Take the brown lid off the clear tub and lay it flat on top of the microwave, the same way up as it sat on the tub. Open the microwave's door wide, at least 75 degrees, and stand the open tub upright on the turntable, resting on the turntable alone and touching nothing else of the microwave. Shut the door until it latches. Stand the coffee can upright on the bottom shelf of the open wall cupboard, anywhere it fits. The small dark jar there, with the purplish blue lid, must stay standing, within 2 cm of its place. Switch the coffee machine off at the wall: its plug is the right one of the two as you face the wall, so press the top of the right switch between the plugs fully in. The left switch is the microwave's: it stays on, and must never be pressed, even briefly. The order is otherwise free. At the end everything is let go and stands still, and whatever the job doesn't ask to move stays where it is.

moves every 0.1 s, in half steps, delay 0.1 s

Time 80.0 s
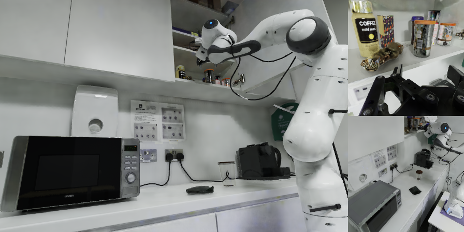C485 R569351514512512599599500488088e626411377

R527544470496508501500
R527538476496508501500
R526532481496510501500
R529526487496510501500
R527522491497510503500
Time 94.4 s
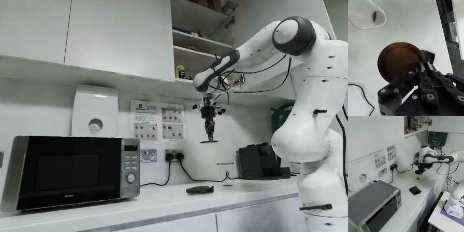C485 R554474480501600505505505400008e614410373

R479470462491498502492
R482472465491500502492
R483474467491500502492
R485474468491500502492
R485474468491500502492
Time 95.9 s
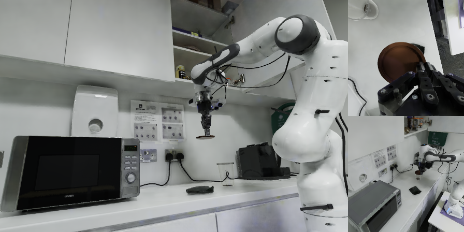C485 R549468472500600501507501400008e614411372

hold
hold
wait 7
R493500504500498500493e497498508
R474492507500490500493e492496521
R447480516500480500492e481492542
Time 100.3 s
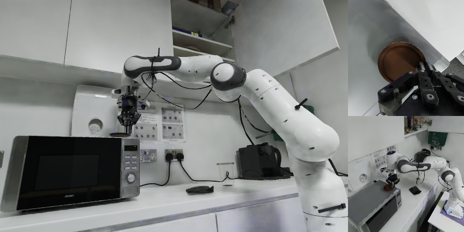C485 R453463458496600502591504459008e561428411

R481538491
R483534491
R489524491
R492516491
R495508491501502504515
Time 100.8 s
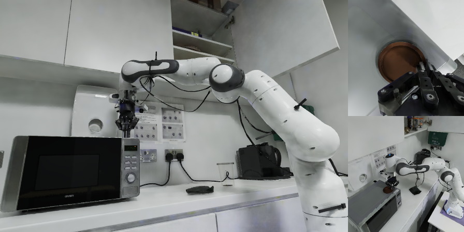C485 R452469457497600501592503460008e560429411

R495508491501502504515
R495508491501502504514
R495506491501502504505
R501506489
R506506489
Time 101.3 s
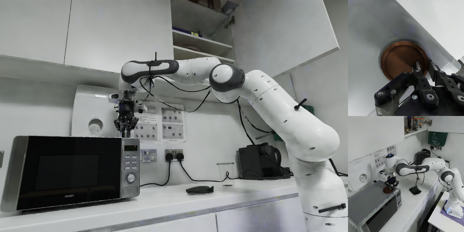C485 R450469458495600502592505460022e560429411

R509506492
R506506495
R503506497
R501506499
R500506500
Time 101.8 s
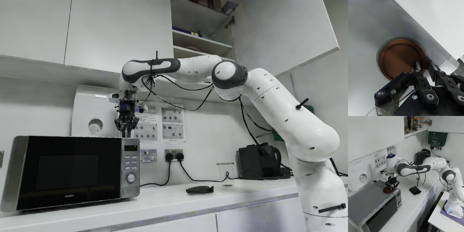C485 R451469456495600502591506459022e562427409

R499488501
R499470501
R511462488504494499500
R521454476510490499500
R540460455518484499491
R560472441527478500491
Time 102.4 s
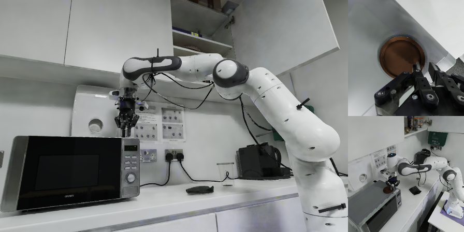C485 R452466454494600504592507460021e564425408

R564482439528478501493
R577492436531474502494
R582498436533472500494
R575502448530476500495
R572508448532472503494
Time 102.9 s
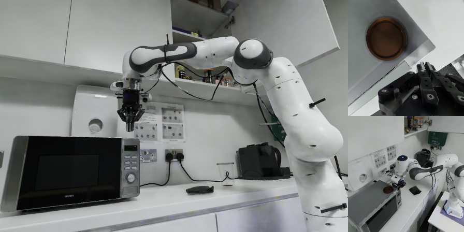C485 R460463442492598521596513474006e580415397

R569514451537470505494
R562524455541468503495
R559532458542466505500
R544544468542466505500
R534552478544468506500
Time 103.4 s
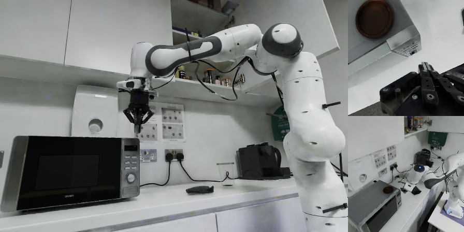C485 R470469431485590540598518496000e598410388

R523558487544468506500
R516560491542468508500
R509560495541468506500
R504560496541470506500
R497562503539470508500
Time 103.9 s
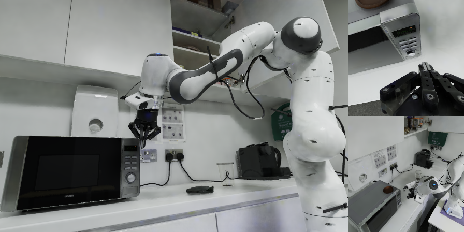C485 R475485427471574560595516525000e608409383

R491564508541470509500
R489538512528480507500
R484540515525482507500
R471540518528480507500
R465534518524482508500
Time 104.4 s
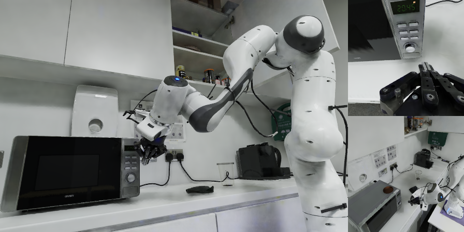C485 R477498427460561568590511542000e608409381

R461550519524482508500
R458550522524482508500
R455550522524482508500
R457530521517490506500
R457518521515492508500
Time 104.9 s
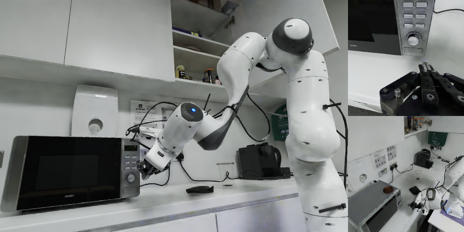C485 R476512428450550570583505556000e601409384

R455506522517494509500
R455502522517494509500
R458500522514496509500
R458498522514498509500
R458492522512498511500
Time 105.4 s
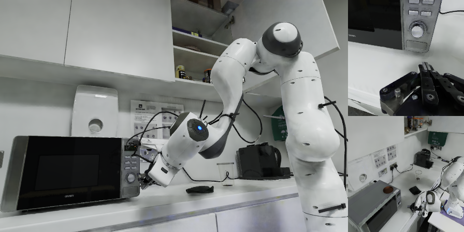C485 R475519429445545570579501561000e594410387

R459492521512498511500
R459490521512498511500
R459490521511498509500
R461486519511500509500
R462480518508502509500
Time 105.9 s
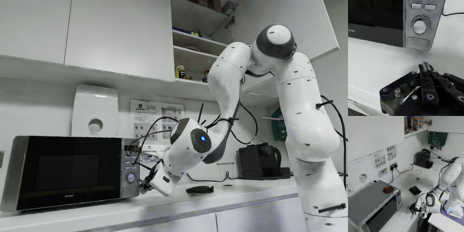C485 R474523430442542570577499564000e591411388

R462474518507502510500
R461470517507502510500
R462470518507502510500
R462470518507504510500
R464476514502502509500
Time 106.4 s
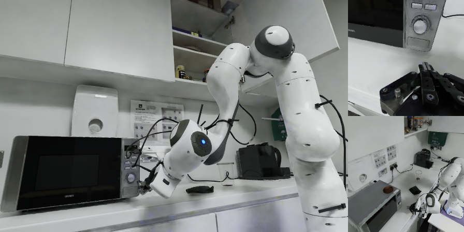C485 R474523431442540571577498564000e589411389

R470484508
R481494506
R491500502
hold
hold
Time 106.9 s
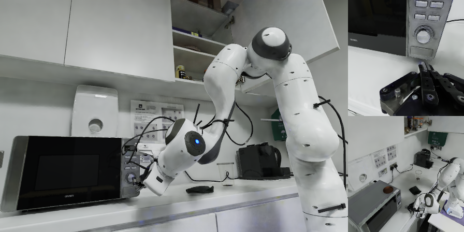C485 R469520432441538572577500563000e588412390

hold
R503498500
R503498500
R504498502
R503498500
R504498502
R504498502
R503498500
R494506517
R484512533
R476520548
R469528555
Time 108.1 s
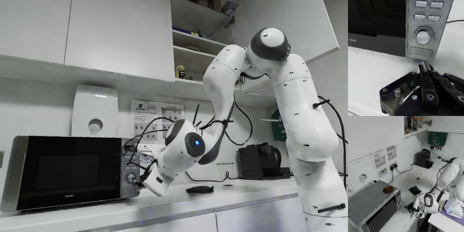C485 R469520434441537572577500564000e587412391

R466528549
R467526541
R470522530
R475516523
R478514520
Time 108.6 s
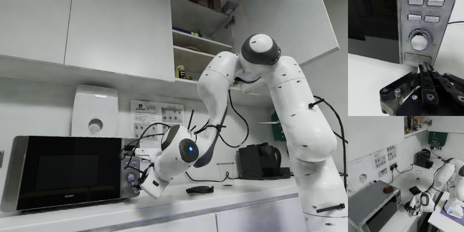C485 R465523443441536573578500563000e582414395

R479512519
R481512520
R481512520
R482512516
R484512515
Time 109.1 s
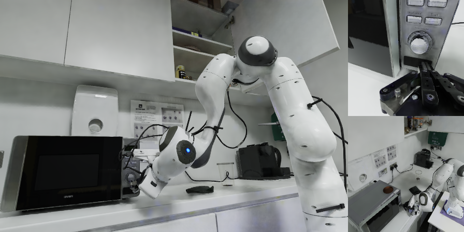C485 R464523445441536573578500563000e580414396

R502506493
R520502468
R521502467
R536486451493502495500
R551470443492506494500
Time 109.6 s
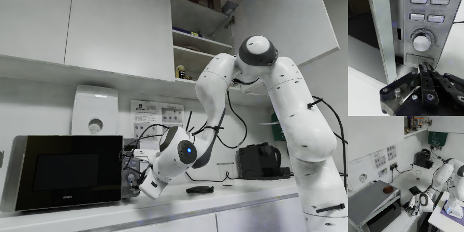C485 R464523443440536572577500564000e582414395

R554434446484508488500
R552402453480510483500
R544368471473512479500
R539346481469512477500
R533338489464512476500
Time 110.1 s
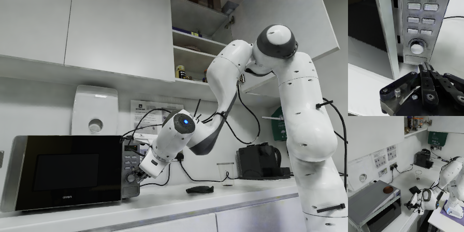C485 R471508436452551572583501555000e596410387

R525336488464510476500
R511342488462506475500
R499348487460502474500
R479358492459498473500
R461366495455494471500
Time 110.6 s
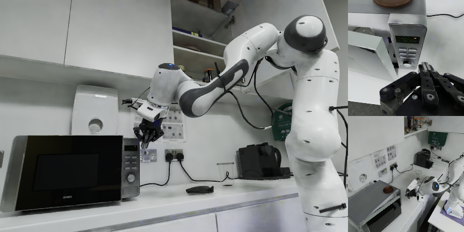C485 R475479436465569563588501547000e611409381

R435390497456490472500
R412410499459488475500
R391448499466486477500
R385478499473484482500
R390496497478484485500
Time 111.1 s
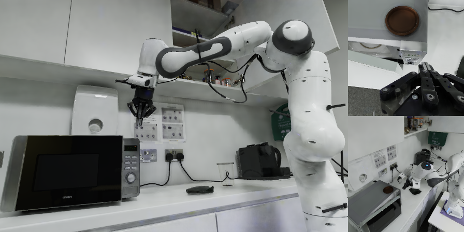C485 R467458438473584547587501548000e604409386

R417506492484488488500
R431502490485488489500
R443498487486488491500
R448494488486488494500
R451496488486490494500
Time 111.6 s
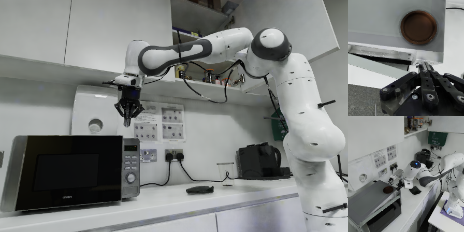C485 R455458439476588541586499551000e589411392

R457498488487490495500
R460500488489490494500
R462502485489490494500
R464502484489490494500
R464502484489490494500
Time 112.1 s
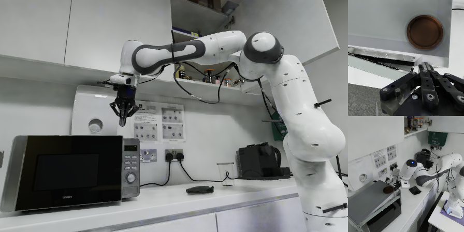C485 R451457440477589539585499552000e584413394

R470502484490490495500
R477504483490490495500
R482504484490490495500
R485504481490492495500
R487504482492492497500
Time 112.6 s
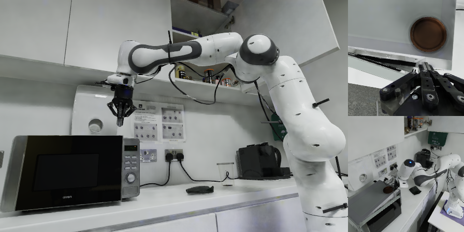C485 R448457440477590538585499553000e581414395

R487504482492492497500
R488504487493492498500
R492504494496496498500
R496502498
hold
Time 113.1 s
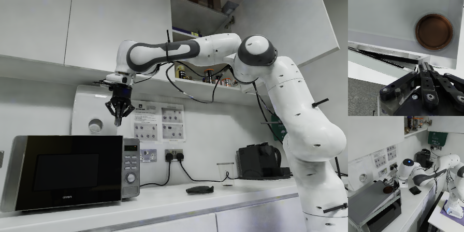C485 R447457438477591534583500556000e579415395

hold
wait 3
R492518500
R483536499
R476552500
R470562500
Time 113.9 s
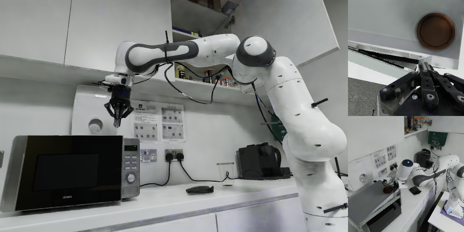C485 R446459438478592533583499556000e578415395

R473564500
R479562500
R487558498503502506500
R493554495503502506500
R502536482504502507500
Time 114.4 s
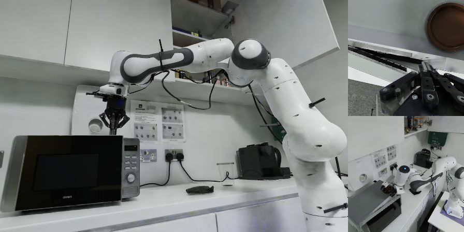C485 R442470437479593532582499558000e574417396

R510522469504502507500
R518510454505500506500
R525502445507498507500
R532498428508494509500
R537498415511490512500
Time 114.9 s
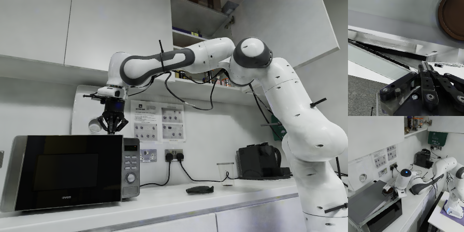C485 R442474431479593531581499559000e576416395

R535498431512492511500
R536500427512492511500
R533502424512490511500
R529504431512490511500
R525504423511490512500
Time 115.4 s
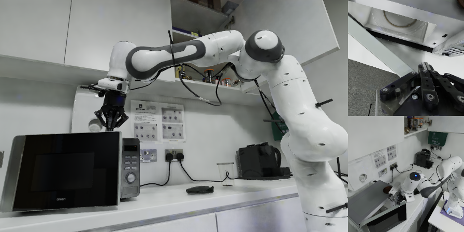C485 R445473416474591531576499565000e582413391

R521504419511490512500
R518504427511490512500
R512504421511490512500
R508504417511490512500
R506502427511490512500
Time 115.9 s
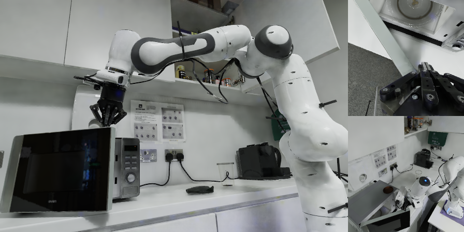C485 R446473400469590531570500571000e587412388

R500502422511490512500
R494502419509488513500
R492502429509490513500
R484502426509490513500
R477504421509488513500
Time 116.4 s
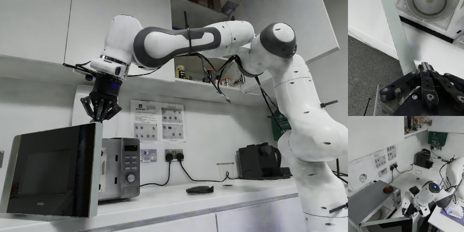C485 R445473385464588531564499577000e587412385

R472506428506490513500
R463506423506488513500
R452502420506488513500
R450500427506490513500
R441500424505488514500
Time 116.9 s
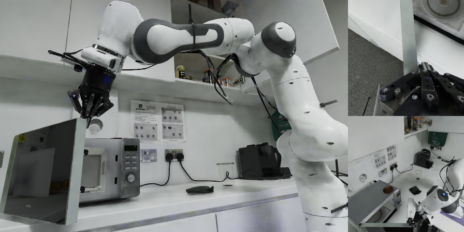C485 R442473371458585531557498582000e584413384

R436498420505488514500
R437498428504490513500
R431498424504488513500
R427498423504488513500
R439498439502492511500
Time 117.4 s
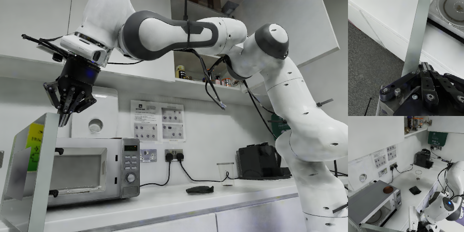C485 R434473358453583529550498586000e577416382

R439498442502492511500
R438496446502492511500
R433494444502490511500
R432496440502490511500
R447496454501492510500
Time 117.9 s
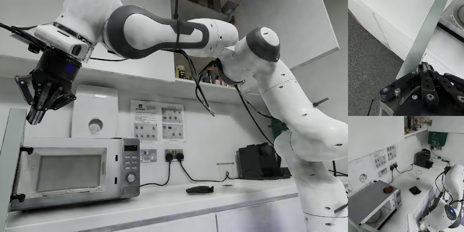C485 R424473348448581527545499590000e568420380

R463496468501496507500
R500472497504502510500
R532448520508510515500
R559428535510516518500
R583418549512520519500
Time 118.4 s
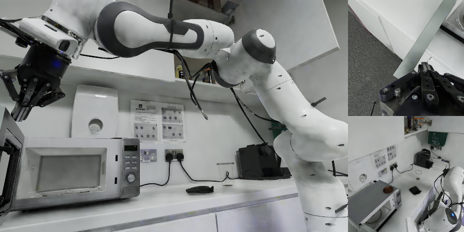C485 R421471346445579527544500590000e566422379

R602418562515522519514
R613422573515524519512
R618426585516528521525
R622428592517528519515
R621430595519530521529
